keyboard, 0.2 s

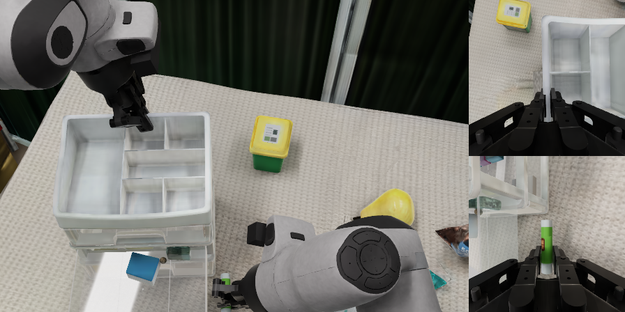R -8 812 287, -45 87 18, 89 46 2, 14. L -138 632 499, 25 97 1, 3 1 -100, 5. Camera 869, 0 82 57, 100 0 0

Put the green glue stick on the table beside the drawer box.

R> d1 f18 s1 x14 L> x5
